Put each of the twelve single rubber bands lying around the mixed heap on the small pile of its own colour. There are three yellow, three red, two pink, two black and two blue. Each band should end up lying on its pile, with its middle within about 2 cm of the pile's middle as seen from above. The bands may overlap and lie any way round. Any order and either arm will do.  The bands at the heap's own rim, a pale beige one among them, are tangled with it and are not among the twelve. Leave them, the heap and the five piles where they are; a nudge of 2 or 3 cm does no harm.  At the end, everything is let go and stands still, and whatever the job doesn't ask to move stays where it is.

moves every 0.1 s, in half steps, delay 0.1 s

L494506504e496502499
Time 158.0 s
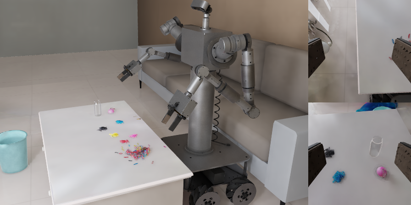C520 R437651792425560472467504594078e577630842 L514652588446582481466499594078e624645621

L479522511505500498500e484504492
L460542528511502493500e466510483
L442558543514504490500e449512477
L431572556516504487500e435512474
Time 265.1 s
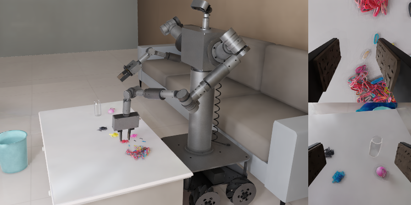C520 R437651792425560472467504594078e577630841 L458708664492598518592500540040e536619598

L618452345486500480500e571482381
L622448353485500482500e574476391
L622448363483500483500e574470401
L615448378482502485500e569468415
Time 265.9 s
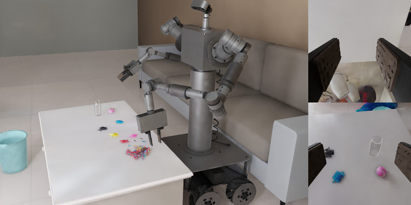C520 R437651792425560472467504594078e577630841 L502687614515599497591488540040e562609561

L516494487e509496493
L503498497
hold
hold
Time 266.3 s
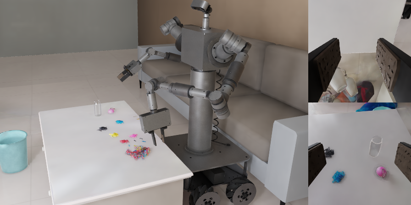C520 R437651792425560472467504594078e577630841 L506686610516599495591487540040e564607558

hold
R499508496e496504499
R495528483501494496500e484514492
R490556464505486491500e464530481
R488578440509480486500e447542470
R490596411510474484500e432550458
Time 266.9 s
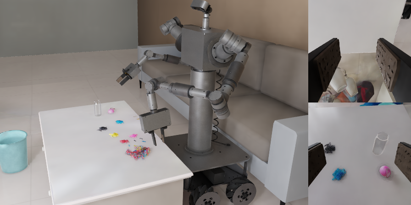C520 R436659787430564469461502592078e572634839 L506686610516599495591487540040e564607558

R494608381512464483500e421552448
R502612354515454482500e408552437
R515608331518446481500e400548425
R532600314521438484500e395540415
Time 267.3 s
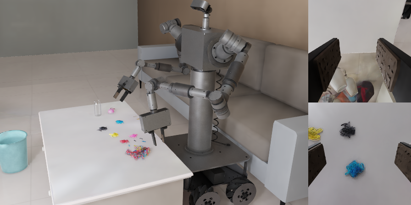C520 R436683761450576459436499577078e555644827 L506686610516599495591487540040e564607558

R548588303524430487500e393528408
R564572306527424491500e393516402
R571554322528420493500e395504396
R576540343531418496500e402492396
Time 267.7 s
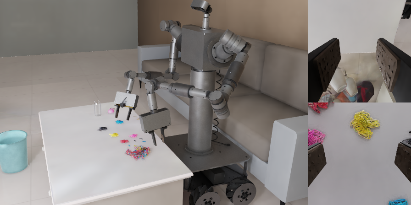C520 R447702722481588457406496533078e534649809 L506686610516599495591487540040e564607558

R573526369533420502500e410480397
R567516397535424504500e422472404
R555508424534432506500e435466410
R541500447531440507500e446464421
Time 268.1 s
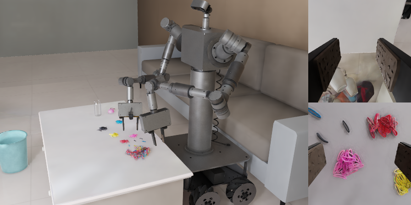C520 R463708698501597476403495475078e516645788 L506686610516599495591487540040e564607558

R528494465529448508500e456464433
R516490478524458509500e469468446
R509490488519470507500e478476460
R504494495511484504500e487484476
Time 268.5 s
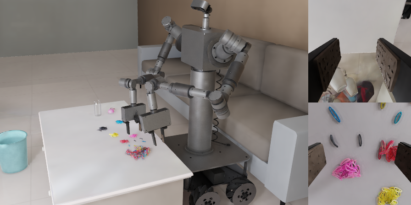C520 R468708691501600496418499442078e508639776 L506686610516599495591487540040e564607558

R501498498504494501500e495494490
hold
hold
hold
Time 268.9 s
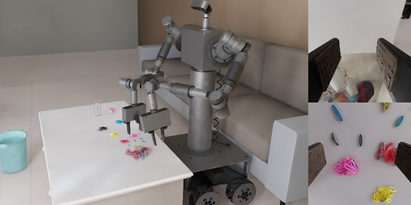C520 R469707691500600500421500438078e507637773 L506686610516599495591487540040e564607558

hold
R499510497500500500460
R499520496500498500460
R499526497500498500460
R499526497500498500473
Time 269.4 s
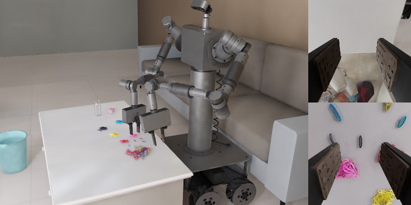C520 R469710690500600500422500438036e507637773 L506686610516599495591487540040e564607558

R499524497500500500487
R499522497e484498503
R498516499e482498504
R496514501
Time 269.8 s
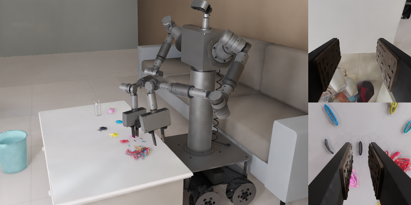C520 R469715690500600500422500437016e506637773 L506686610516599495591487540040e564607558

R498516499
R500516500
R500516500
R500514500
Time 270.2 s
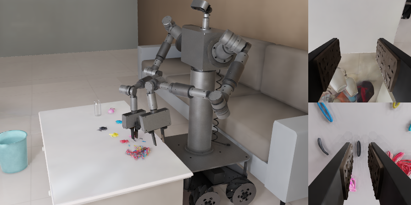C520 R468718690500600500422500437016e504637773 L506686610516599495591487540040e564607558

R500512500
R500510500e487498502
R500508500e486498503
R497506501
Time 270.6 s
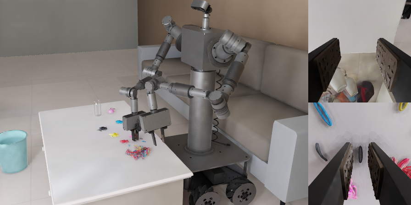C520 R469720690500600500422500437016e504637773 L506686610516599495591487540040e564607558

R498508499
R500508500
R500506500
R501506503
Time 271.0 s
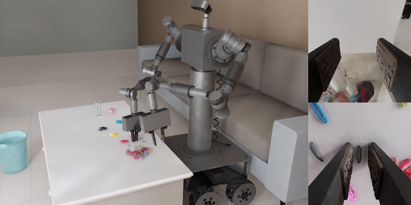C520 R468722690500600500422500437016e503637773 L506686610516599495591487540040e564607558

R503506503
R503504503
R501504504
R501504504e491500507
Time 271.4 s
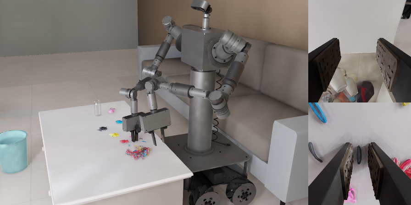C520 R468722690500600500422499437016e503637774 L506686610516599495591487540040e564607558

R502506505e489500507
R502506505
R502506505
R504508506
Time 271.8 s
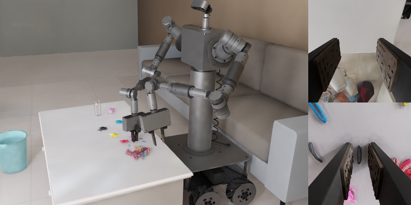C520 R468722690499600499422499437016e502637775 L506686610516599495591487540040e564607558

R502506505
R501504504
R501504504
R503506503
R503504503
R501504503
R501506504
R501504504
R501504503
R503504503
R503504503
R501506504
R501504504
R499496497
R495490490
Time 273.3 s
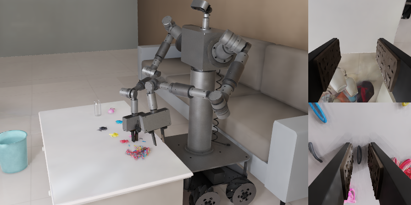C520 R468722690499600499422499437016e502637775 L506686610516599495591487540040e564607558

R496494494501498498489
R498498499501498498489
hold
hold
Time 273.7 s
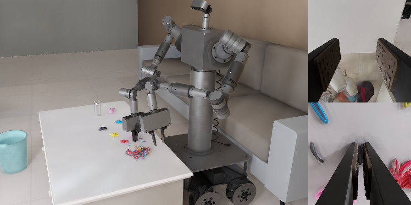C520 R469722690501600500423500437004e501636774 L506686610516599495591487540040e564607558

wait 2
R500490500500500500506
R500480500
R500476500
R500476500
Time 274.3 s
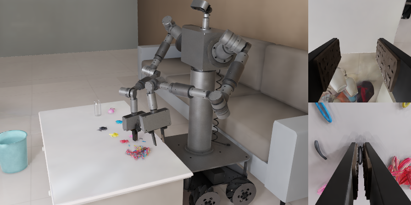C520 R469720690501600500423501436004e501636774 L506686610516599495591487540040e564607558

R500476500
R500476500
R498474499
R498476499
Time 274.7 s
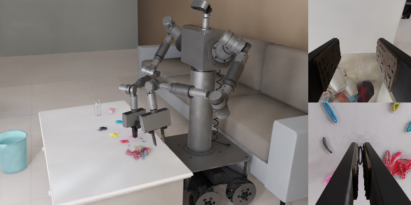C520 R469715690501600500423501436004e501637775 L506686610516599495591487540040e564607558

R500486500
R500496500
hold
hold
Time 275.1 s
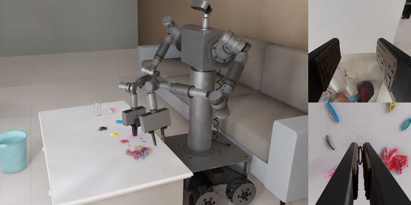C520 R469713690501600500423501436004e499636775 L506686610516599495591487540040e564607558

hold
R463504521502514501500e488500509
R374514578504544501500e459498532
R282520648506574502500e427494561
R244514701505588504500e413488577
R274500701503582503500e421484578
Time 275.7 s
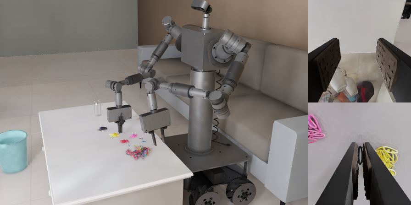C520 R438715711500600502405501470004e491635782 L506686610516599495591487540040e564607558

R354494643501554503500e447486553
R440496561501522503500e478494524
R490500511
hold
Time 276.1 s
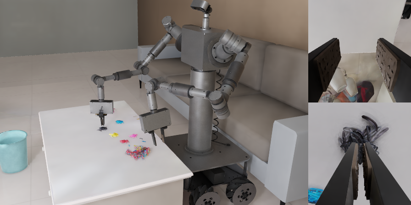C520 R412714735499600504400499503004e481633792 L506686610516599495591487540040e564607558

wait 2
R499506497
R497510497
R497510497
R499510497
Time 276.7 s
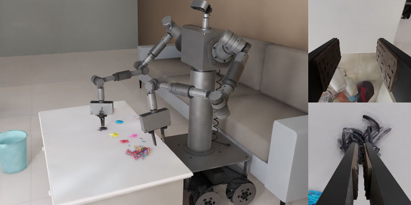C520 R412716735500600504400500503004e481633791 L506686610516599495591487540040e564607558

R500510500
R500510500
R500508500
R501504498498500499515
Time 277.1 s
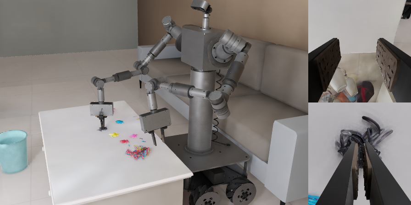C520 R412718734500600504400500503004e480633791 L506686610516599495591487540040e564607558

R501502498498500499515
R500500500500500500506
hold
hold
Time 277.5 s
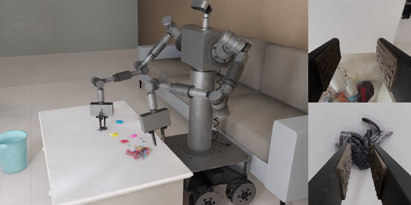C520 R412718734500600503400499503019e480633791 L506686610516599495591487540040e564607558

hold
R500492500
R500486500
R500482500
R500482500
R500490500
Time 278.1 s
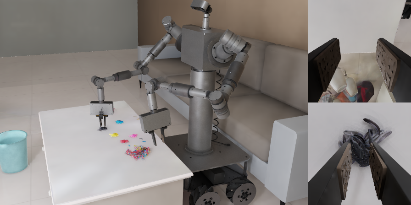C520 R412716734500600504400500503019e480633791 L506686610516599495591487540040e564607558

hold
hold
hold
R523504460498496499500e509500482
R585510361490486498500e533498440
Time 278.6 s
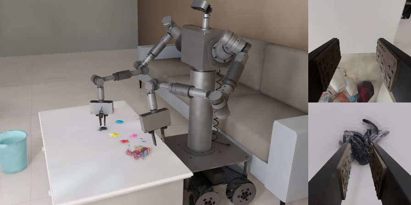C520 R413715733500600503400500502019e481633789 L506686610516599495591487540040e564607558

R662510259480474497500e563494397
R618502334485480499500e547496430
R639494335485480499500e555490431
R679488307482476498500e569484416
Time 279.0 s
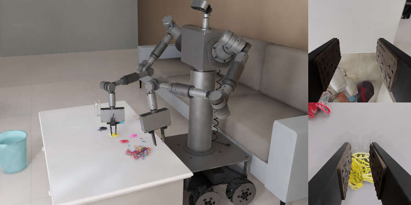C520 R437716697501600493401500489019e490632775 L506686610516599495591487540040e564607558

R668488342484478496500e563486431
R569492438494492500500e527492474
R514500490
hold
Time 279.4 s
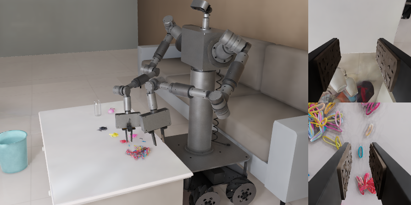C520 R461714673503599485402500478019e499630765 L506686610516599495591487540040e564607558

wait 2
R500510500
R499522497501498498500
R499526497
R499524497
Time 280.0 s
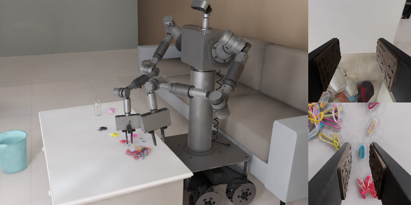C520 R461718673504599486402501478019e499629764 L506686610516599495591487540040e564607558

R500522500
R500516500
R500512500
R500510500
